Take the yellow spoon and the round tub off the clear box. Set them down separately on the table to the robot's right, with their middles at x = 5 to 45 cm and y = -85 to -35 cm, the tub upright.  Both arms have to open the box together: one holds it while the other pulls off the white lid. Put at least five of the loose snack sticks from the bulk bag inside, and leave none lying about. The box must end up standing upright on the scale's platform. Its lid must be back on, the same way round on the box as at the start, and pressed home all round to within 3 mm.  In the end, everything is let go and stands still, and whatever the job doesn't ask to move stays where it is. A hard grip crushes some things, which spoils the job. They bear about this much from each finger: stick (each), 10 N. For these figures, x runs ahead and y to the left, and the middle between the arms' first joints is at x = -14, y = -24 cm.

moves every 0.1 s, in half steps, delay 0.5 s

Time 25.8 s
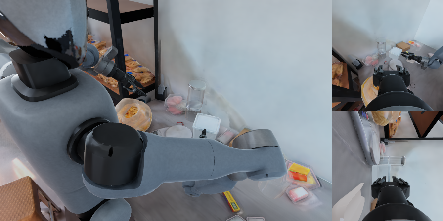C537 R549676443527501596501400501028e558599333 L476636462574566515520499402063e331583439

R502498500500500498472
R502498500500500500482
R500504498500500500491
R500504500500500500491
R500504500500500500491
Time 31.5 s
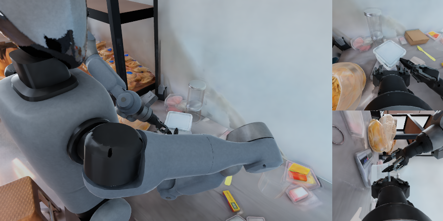C537 R513667436512501599500400501009e557598337 L503678441552578535555500417063e406581472

L498502500500500500491
L498502498498500500491
L498502498498500500491
L500502498500500500491
L500500498500500500491
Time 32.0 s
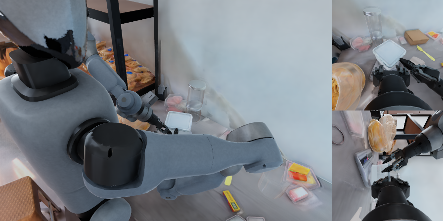C537 R513667436512501599500400501009e557598337 L504678441553578534555499416058e405581472

L502498500500500500491
L502498500500500500492
L502498502500500500494
L502498502500500500495
L502498502
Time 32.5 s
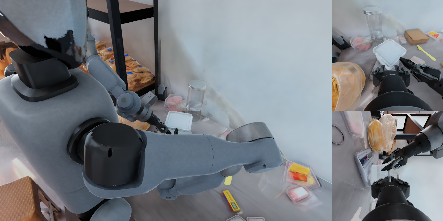C537 R513667436512501599500400501009e557598337 L503679440552578534555499416044e405581472

L504498502
L504498502500500498507
L502498502
hold
hold
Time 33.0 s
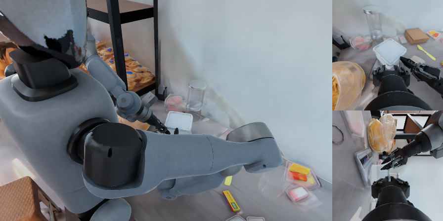C537 R514667436513501599500400501009e557598337 L503679440552579533555499416039e405581472

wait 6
R498498500
R498496500498500504491
R498492500496500506491
R498490500496500508491
R498486502496500508491
R500486502496500508491
R500484502498500508491
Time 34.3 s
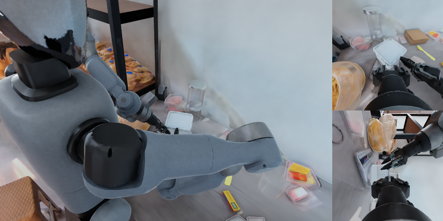C537 R514667436513501599500400501009e557598337 L503679440552579533555499416039e405581472

R500486502498500506491
R500488502496500506491e502474506
R502490502e500476508
R502492502
R504496502
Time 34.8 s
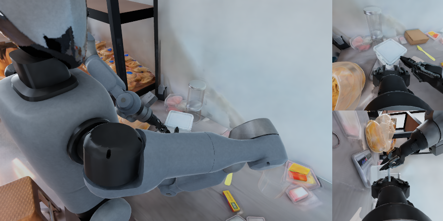C537 R514665436512506599507400505009e558594336 L503679440553578533555499416038e405581472

R504498502
R504498502
R504498502
R504498500
R504498500
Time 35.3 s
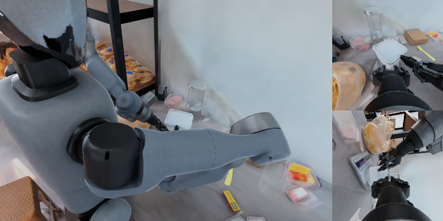C537 R513663437512508599510401507009e559590337 L503679440553578533555499416038e405581472

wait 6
L500500500500500502514
hold
L500500500502500500496
R502494502502500498491 L498502500500500500491
R502486502504500494491 L496504498500500502491
R506480502507500488491 L496504498
R508476500509500486491
R529484485506500490491
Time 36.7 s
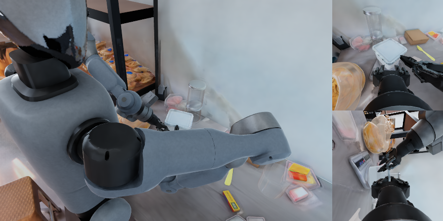C537 R514663437512508599510401507009e559590337 L504678441553578534555499416047e405581472

R547490470504500494491
R568492457
R576496452e518470423
R584496448e516472409 L492486494
R585500446 L483472489
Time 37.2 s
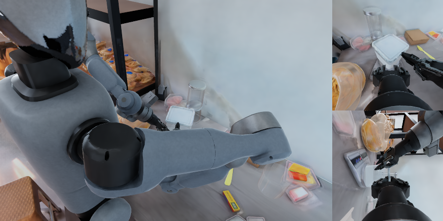C537 R516658436512501599502400501009e559589334 L503679440552578534555499416038e405581472

R580498450 L473448489498500500495
R576498454 L468432496496498502495
R554498467e499490430 L461410512494496506491
R537500478e499500436 L457396522492494508491
R519500489 L452398536492492506491
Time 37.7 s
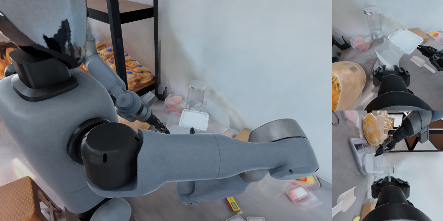C537 R534657423512500599501400500009e562582319 L501677439551579534555500417038e403579472

R508500498 L442414541492492508491
L426444552494492508491e386474469
Re499506484 L421462558494494506491e380492460
Re499508480 L405488561492494508494
L403498565494492508500
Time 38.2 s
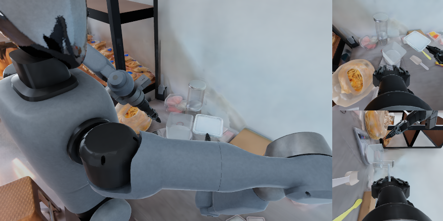C537 R546656415513500599501400500009e563579306 L489658442543585530559499419026e386570469

L405504561494492506500
L409502560494492506500
L434500545494494504500
L459500532
L483498515
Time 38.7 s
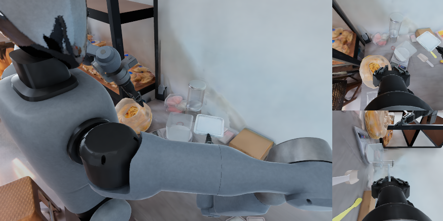C537 R546656416513500599500400500009e563579304 L466651456533590527563500423015e358569460

L496498504
L502496500
hold
L502496502
hold
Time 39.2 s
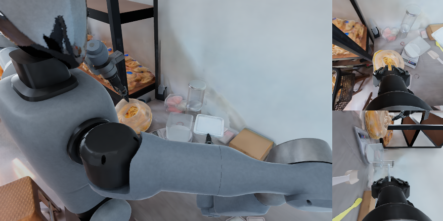C537 R546656416513500599500400500009e563579303 L451652466529592525566500425015e341577449

hold
hold
hold
hold
hold
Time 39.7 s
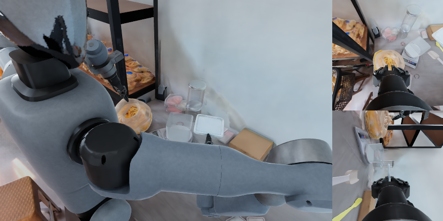C537 R546656416513500599500400500009e563579303 L451651465529592525566499425015e341577449

hold
hold
hold
hold
L504506504498508504500
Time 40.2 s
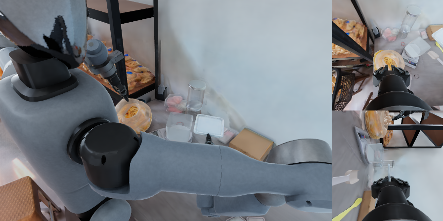C537 R546656416513500599500400500009e563579303 L451651466529592525566499425015e341576449

L508512510496516508500
L513518529493532516500
L516526547489544523500e660234498
L509536562491546526500e686286497
L511548560491544526500e683368507
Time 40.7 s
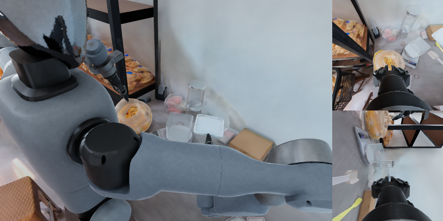C537 R546656416513500599500400500009e563579303 L452652465529593524565499424015e345568449

L508560544495526518500e641444517
L507564528498508508500
L498552508
L502536504e552488501
L504522504e558474491
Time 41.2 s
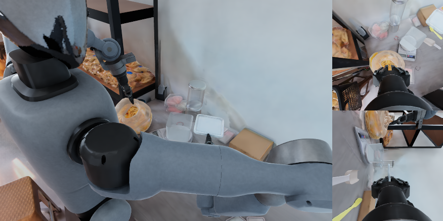C537 R546656416513500599500400500009e563579303 L458659471520598506533499406015e369535452

L496518504
L496512502
L498508502e539478486
L498504504e537478486
L494500506
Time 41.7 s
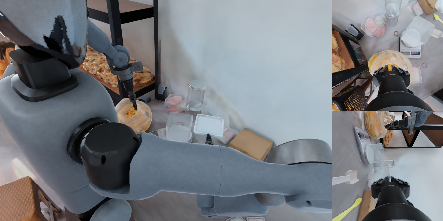C537 R546656416513500599500400500009e563579303 L460670474517598505529500404015e389529455

L496498504500498500492
L498498504500498498492
L498498504502498498495
hold
hold
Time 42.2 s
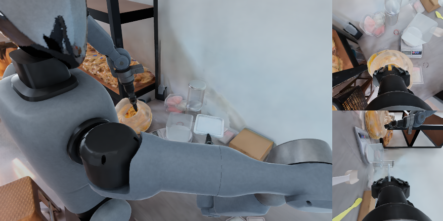C537 R546656416513500599500400500009e563579303 L460672474516599505530500404015e397525453

hold
hold
hold
hold
hold
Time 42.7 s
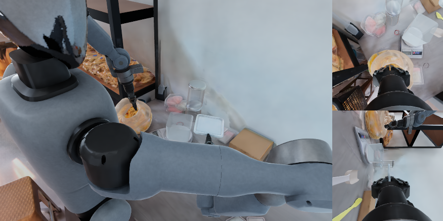C537 R546656416513500599500400500009e563579303 L459672475517598505530500405006e397525453

L500498500
L500496500
L496490496e523476481
L490486490e525468475
L481478487
L475472483
L479448485e488454455
L481428489e491444438
L486418497
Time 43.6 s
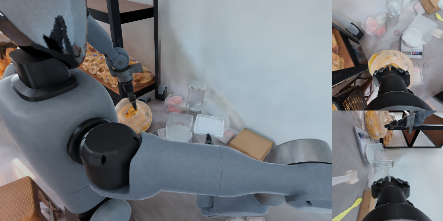C537 R546656416513500599500400500009e563579303 L459670474517598506531500405006e397521450

L486422497
L492442496e507458442
L494462498e532464448
L494484498
L498496500
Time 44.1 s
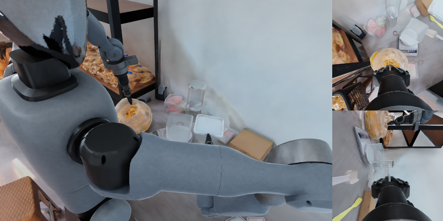C537 R546656416513500599500400500009e563579303 L454657471517598505531500405006e396512439

hold
hold
L516500493498504502500
L533500488498508502500
L573500478500518500500e566498495
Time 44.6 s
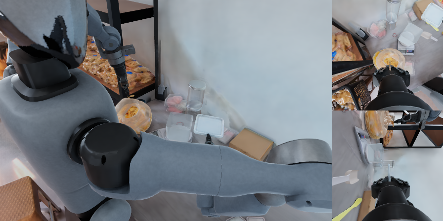C537 R546656416513500599500400500009e563579303 L452648471517598506531500405006e397504429

L599500469500524500500e582502496
L618504462500528502500
L622506462500528502500
L626510462500526500500
L622514464500524500500e567534523
L622520462500522500500e567542529
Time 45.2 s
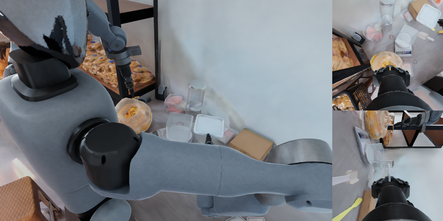C537 R546656416513500599500400500009e563579303 L465648467517598503520500402006e406505430

L624524464502520500500
L613534469502518500500
L601542473500516500500e567558527
L571558483500510500500e550564540
L555570487
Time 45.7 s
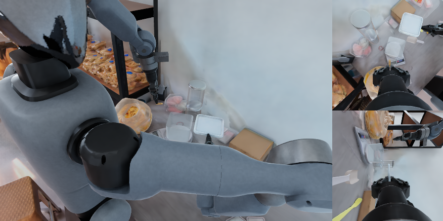C537 R546656416513500599500400500009e563579303 L494651458516599500499500400006e426512432

L532584492
L524590493e532574541
L516592497e520578547
L514588493
L514564495
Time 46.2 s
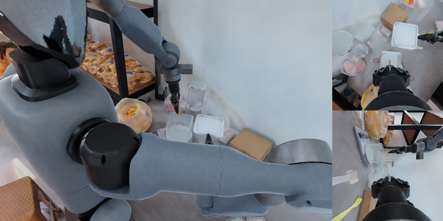C537 R546656416513500599500400500009e563579303 L516663452516599499488501401006e442525438

L510542498e505542522
L506518502500502500508e495524518
L504506498498500500508
L504500498500500498507
hold
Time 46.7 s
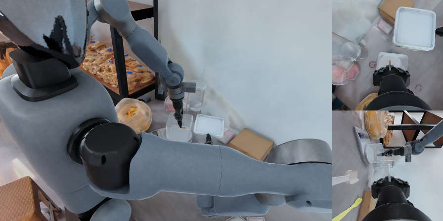C537 R546656416513500599500400500009e563579303 L519684451516599498488500401006e449540445

hold
hold
hold
hold
hold
